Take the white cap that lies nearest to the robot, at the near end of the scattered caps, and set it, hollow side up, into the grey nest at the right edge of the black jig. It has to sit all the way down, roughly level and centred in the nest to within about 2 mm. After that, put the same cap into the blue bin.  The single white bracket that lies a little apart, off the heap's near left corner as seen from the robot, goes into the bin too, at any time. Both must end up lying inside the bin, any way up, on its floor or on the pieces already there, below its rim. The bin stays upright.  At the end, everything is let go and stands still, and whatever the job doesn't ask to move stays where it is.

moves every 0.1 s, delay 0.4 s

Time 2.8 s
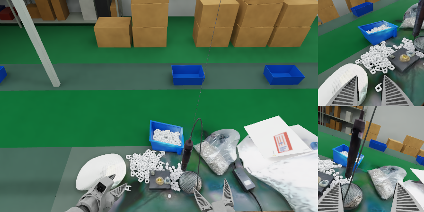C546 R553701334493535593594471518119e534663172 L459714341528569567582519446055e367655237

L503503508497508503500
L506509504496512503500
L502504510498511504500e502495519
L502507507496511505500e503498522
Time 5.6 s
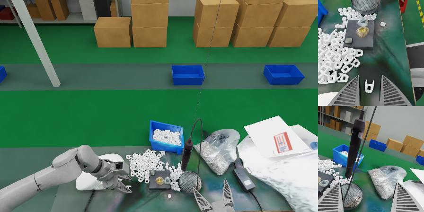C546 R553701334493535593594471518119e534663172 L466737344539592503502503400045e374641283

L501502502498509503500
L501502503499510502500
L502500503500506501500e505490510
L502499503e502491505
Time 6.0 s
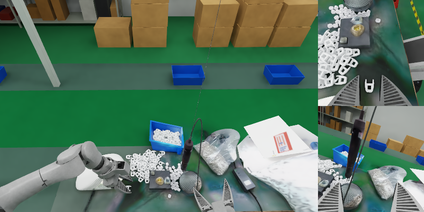C546 R553701334493535593594471518119e534663172 L465739344536593498492500400045e376641287

L501495506
L500498502
L500498501
hold
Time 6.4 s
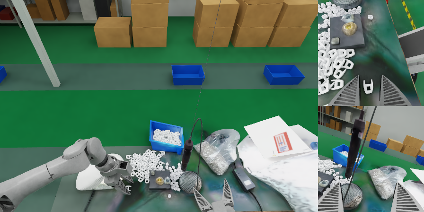C546 R553701334493535593594471518119e534663172 L465741344533594492482498402045e379640292

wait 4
L500502500500500501489
L500504500500500502489
L499506500501500503495
L498506501501500503500e504492507
L498506501501500503500e504490508
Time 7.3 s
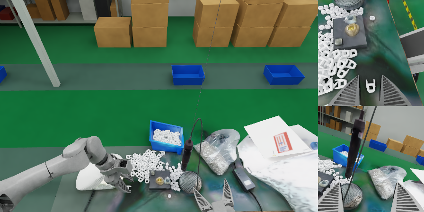C546 R553701334493535593594471518119e534663172 L465740345533594493483498402043e379639292

L499501505
L500503502
L500506499
L499507499e503495505
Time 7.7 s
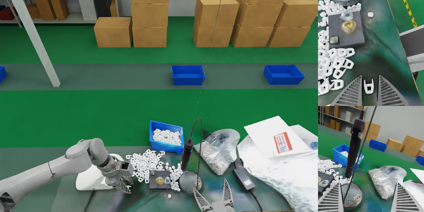C546 R553701334493535593594471518119e534663172 L465742345530595493482498402034e380638294

L500507499e503494505
L500500504
hold
hold
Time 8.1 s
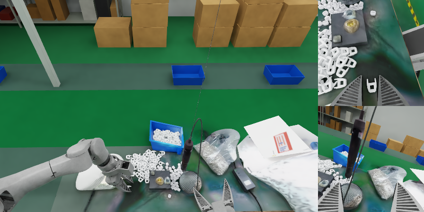C546 R553701334493535593594471518119e534663172 L465743345529595494482499402034e381636295

hold
hold
hold
hold
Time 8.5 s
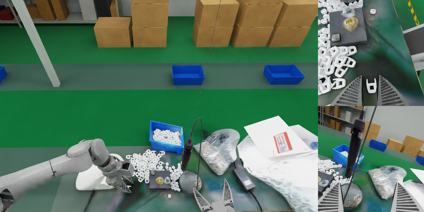C546 R553701334493535593594471518119e534663172 L465744346529596494483499402034e381635295

hold
L500500500500500501495
L500500500500500501495
L499500501500500501490
L498500500500500500490
L498500501500500500490
L499500501500500500490
L500500501500500500490
L500500500500500500495
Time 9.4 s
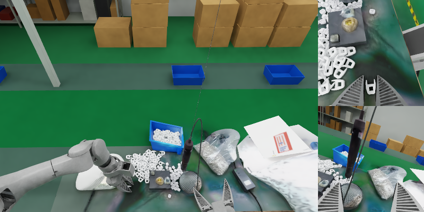C546 R553701334493535593594471518119e534663172 L465744345528596493482499402023e382635296

L500500500500500500495
L500494501500500500495
L501488501500500500505
L501490501
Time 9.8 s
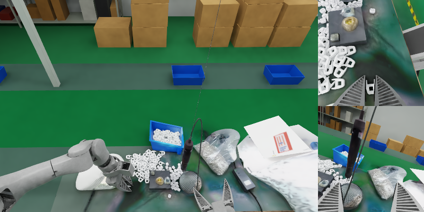C546 R553701334493535593594471518119e534663172 L465744345528596493483498402019e381635296

L501490501
L502487500
L504484501e501485504
L504484500e502484504
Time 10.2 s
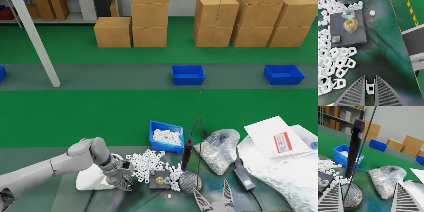C546 R553701334493535593594471518119e534663172 L465742346528596494482499402019e381634296

L504483504
L502490502
L501497499
L501499498
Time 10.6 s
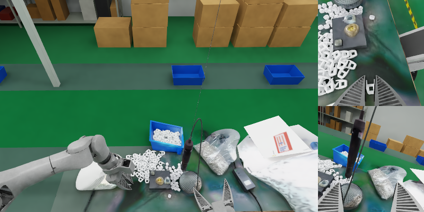C546 R553701334493535593594471518119e534663172 L466737346528596493482498402019e382631297

L502499498
L501499498
L501499498
hold
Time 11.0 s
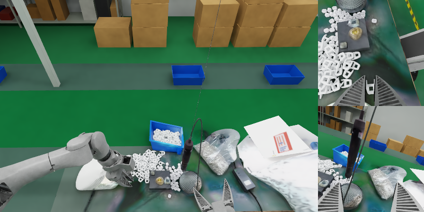C546 R553701334493535593594471518119e534663172 L466734347528596494482499402019e382629297

hold
hold
L502498503500498500500
L504495506500496499500
L507492511501495498500
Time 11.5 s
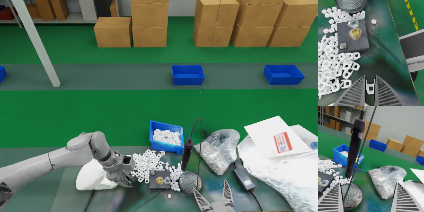C546 R553701334493535593594471518119e534663172 L467734347528596494482499402019e382628297

L507493512501495498500
L507494512501495499500
L506493512501494499500e504495504
L507493511500494498500e503494503
L505492513501495498500
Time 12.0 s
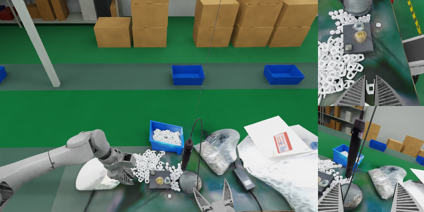C546 R553701334493535593594471518119e534663172 L469732349530595495488499401019e382628298

L506492513501495498500
L506492513501494499500
L506493512501494499500
L507494511501495498500
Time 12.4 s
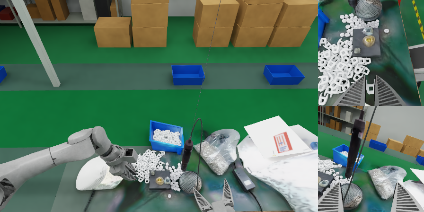C546 R553701334493535593594471518119e534663172 L471729353533594498495500400019e383627299

L506494511500495498500
L506494511500495498500
L507493512501494498500
L507494511500494499500
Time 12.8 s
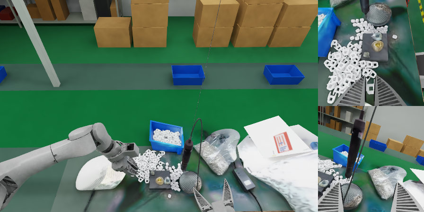C546 R553701334493535593594471518119e534663172 L474725358535594502503501400019e384627300

L506495510500495499500
L507494511501495498500
L507494511501494498500
L506495511500494498500
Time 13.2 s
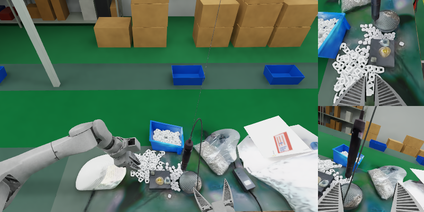C546 R553701334493535593594471518119e534663172 L476722362537593505511502401019e385627301

L507496511500495498500
L506496511500495499500
L507496511500495499500
L508496512500495498500
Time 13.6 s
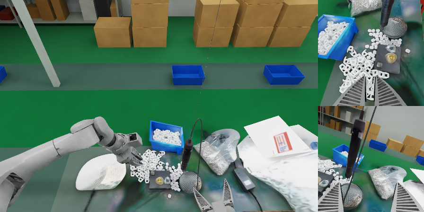C546 R553701334493535593594471518119e534663172 L479719367539592509518502402019e387628302

L508497512500495498500
L507498512500495499500e506496505
L507498511500495499500e506494505
L507495515502495499500
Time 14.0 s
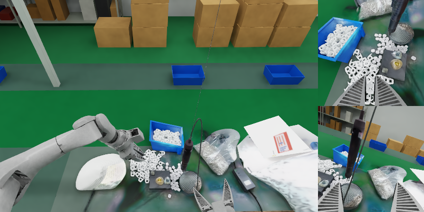C546 R553701334493535593594471518119e534663172 L481717371540591512525502403019e389629304

L507497515501496499500
L508500512500496498500
L508499513500496498500
L508500511500496499500e508495506
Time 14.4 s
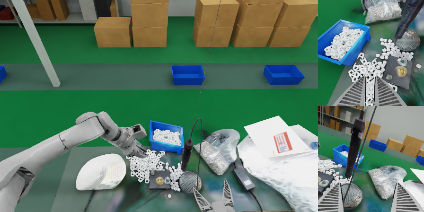C546 R553701334493535593594471518119e534663172 L484716376541590515532502405019e391629306

L508500512500496499500e508493506
L508496517502496499500
L509498516502496498500
L509500513501496498500
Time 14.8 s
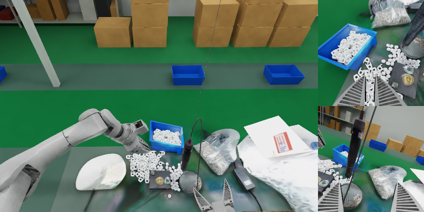C546 R553701334493535593594471518119e534663172 L487715381542589518538501407019e394630308

L508502511500496499500e509495506
L508502511500497499500e510492506
L508496518501496499500
L509497516501496498500
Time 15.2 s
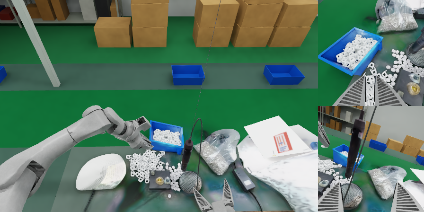C546 R553701334493535593594471518119e534663172 L490714387542588522543502410019e397629310

L510499514501496498500
L508501512500496499500
L509501512500497499500e511493505
L509501513500496499500e510492505
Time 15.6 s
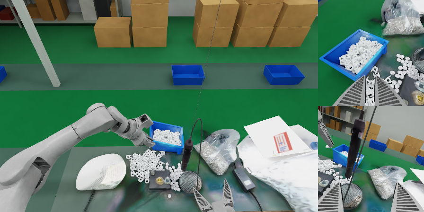C546 R553701334493535593594471518119e534663172 L493715391542587524548501412019e401628312

L508496518502496498500
L509498515502496498500
L509499514501496498500
L510503512500496498500e512498504
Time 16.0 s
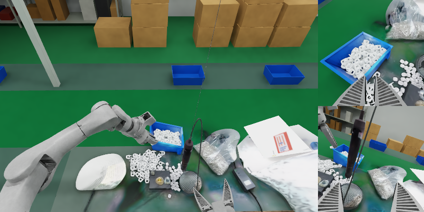C546 R553701334493535593594471518119e534663172 L496715396542587526552500415019e405628314

L510504513500496498500e511498504
L508502516501495499500
L509502514501495498500
L509504511501496498500
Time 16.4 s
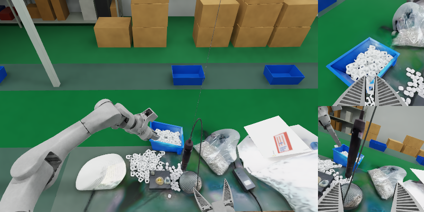C546 R553701334493535593594471518119e534663172 L499715401542586529557500418019e409627316

L507508510
L508510509
L506512510
L506511511
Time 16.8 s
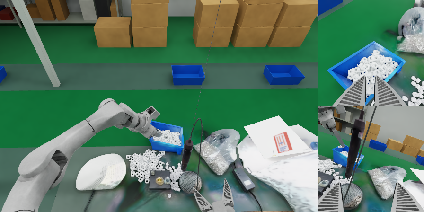C546 R553701334493535593594471518119e534663172 L501716406542585533562500422019e413628317

L505510511
L504510510
L503512508
L503514507
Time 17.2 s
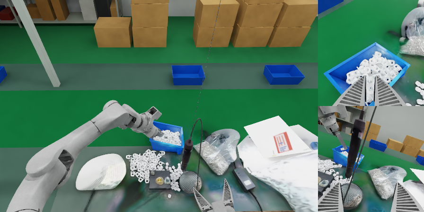C546 R553701334493535593594471518119e534663172 L504720410542584533563499423019e418629318

L503515506
L502515506
L501512504
L500509502
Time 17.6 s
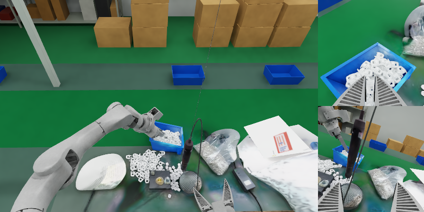C546 R553701334493535593594471518119e534663172 L506725412542584533563499423019e422630319

L500505501501499500515
L499503501501499500515
L499501501500500500510
L499501501e502497501
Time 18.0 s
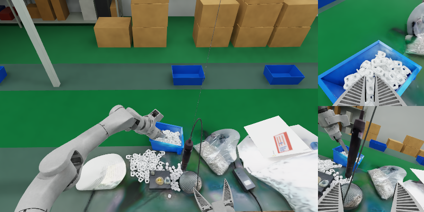C546 R553701334493535593594471518119e534663172 L506729414542584533563499423019e425631319

L499500502
L501498503
hold
L499494501
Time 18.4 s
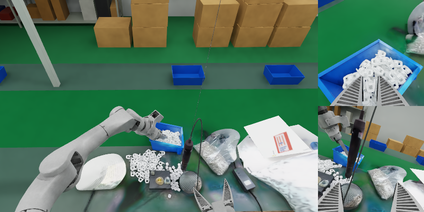C546 R553701334493535593594471518119e534663172 L506731414542584533564499423032e425632319

L498488500
L497486499
L497486499
L497490499
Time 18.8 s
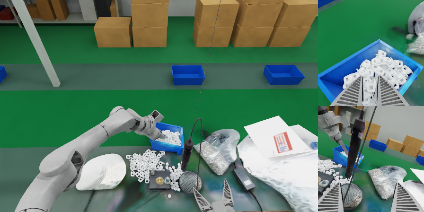C546 R553701334493535593594471518119e534663172 L506730414542584534564499423032e425631319

L497489499
L497487498
L497485499
L496486499
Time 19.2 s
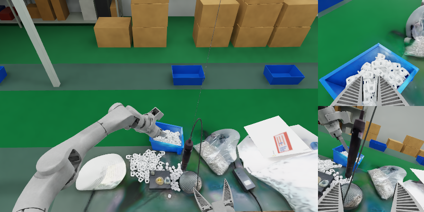C546 R553701334493535593594471518119e534663172 L506725414542584534563499423032e423629319

L496485499
L496485498
L497485498
L497486499
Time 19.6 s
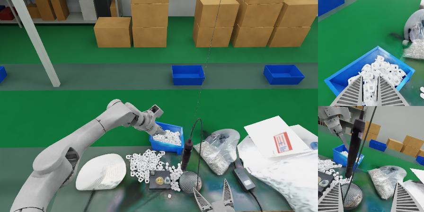C546 R553701334493535593594471518119e534663172 L506720413542584534563499423032e422627319

L497492499
L498497499
hold
hold
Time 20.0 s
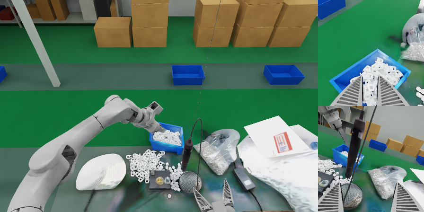C546 R553701334493535593594471518119e534663172 L505714413542584534564499423032e420625319

hold
L498501493499502500500
L498503488500505501500
L498504490500504501500
L498502492500504501500
L498503489500506501500
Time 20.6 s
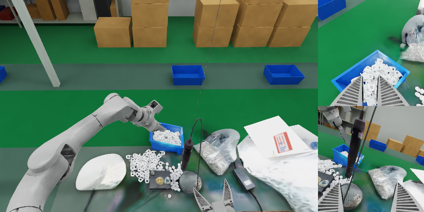C546 R553701334493535593594471518119e534663172 L505712412542584534563499422032e420624319

L498502488501507502500
L497502489501506502500
L498502489501506501500
L497503488501506501500
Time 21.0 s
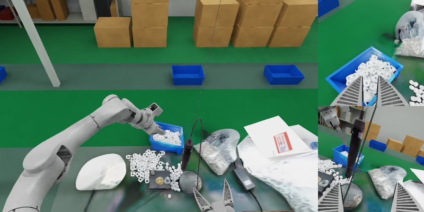C546 R553701334493535593594471518119e534663172 L505713407544585530558499418032e417623318

L497503488500506501500
L498503488500507502500e495493498
L498502488501507502500
L499500489501506501500
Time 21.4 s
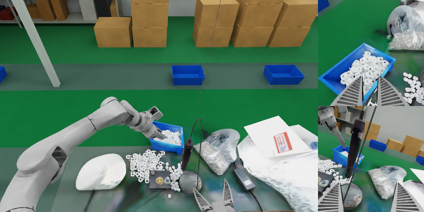C546 R553701334493535593594471518119e534663172 L505714402545585526550500414032e414623318

L498502488501506501500
L498503488501507501500
L498503487500507501500
L499502488500506501500
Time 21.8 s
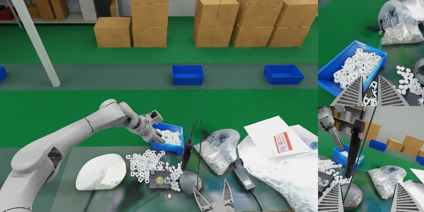C546 R553701334493535593594471518119e534663172 L505716396546586521542500409032e412621317

L499502488501506501500
L499503488501507502500
L499504487500507502500
L500503487500507501500
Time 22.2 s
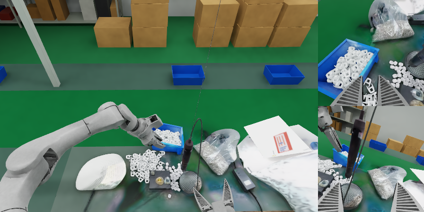C546 R553701334493535593594471518119e534663172 L504717390547587517534500406032e410620316

L499503487501507501500
L499503488501507501500
L500503488500507501500
L500504488500506501500
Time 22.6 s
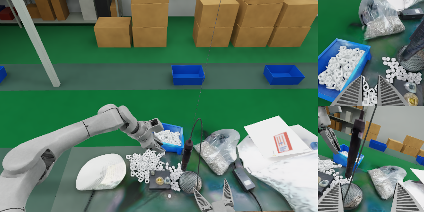C546 R553701334493535593594471518119e534663172 L505718384546588512525501403032e409619316

L500504487501506501500
L500504486501507502500
L500504487500507502500
L501504487500506501500
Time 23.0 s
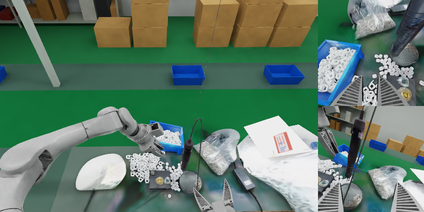C546 R553701334493535593594471518119e534663172 L505719379546588508516501401032e407618315

L503504486500506501500e498504500
L502505486500506501500
L501506485500506501500
L500506486500506501500
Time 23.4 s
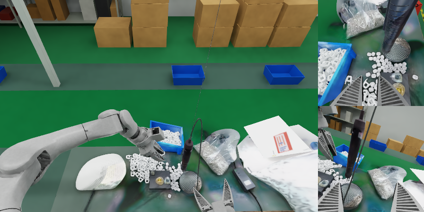C546 R553701334493535593594471518119e534663172 L505720373545589504507501400032e407618315

L501506486500506501500
L502505487500506501500
L502505487500506501500
L503505486501506501500
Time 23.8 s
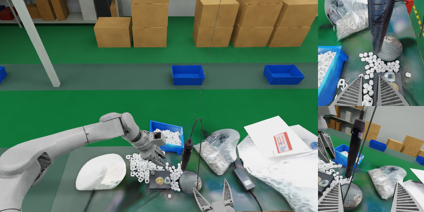C546 R553701334493535593594471518119e534663172 L506722368544590500499501400032e407619315

L503505486501506501500
L503506487500506501500
L503506487500507502500
L504505486500507502500
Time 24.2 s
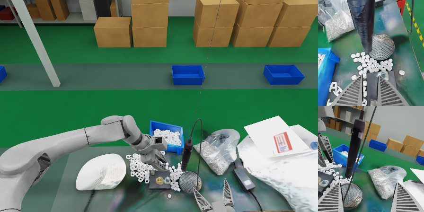C546 R553701334493535593594471518119e534663172 L507724362543590497492500400032e407619315

L504505486500507501500
L504506486501506501500e502505501
L504506487501507501500
L503508485499507501500
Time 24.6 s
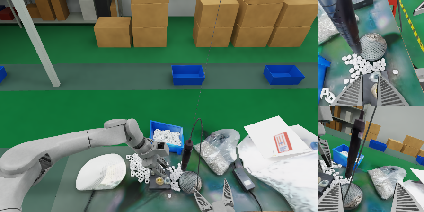C546 R553701334493535593594471518119e534663172 L508726357541591493484500401032e408619315

L503508485499508501500
L503508486500508502500
L503507487500507502500
L503507488500506501500
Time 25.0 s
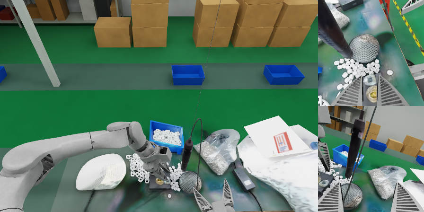C546 R553701334493535593594471518119e534663172 L510727352540591490475500403032e409619316

L502508489501504500500
L502509488500503501500
L501509489500503501500
L501509491
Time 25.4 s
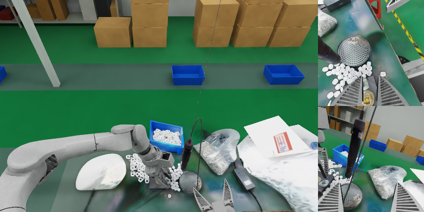C546 R553701334493535593594471518119e534663172 L511730347537592485466499406032e412620317

L501508492500502501500
L500507493
L499508494
L499509495
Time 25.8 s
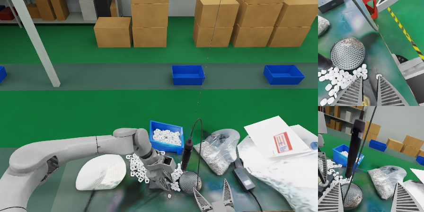C546 R553701334493535593594471518119e534663172 L513732343536592484463499407032e412621317

L498508496
L498508496
L498508497
L498507497
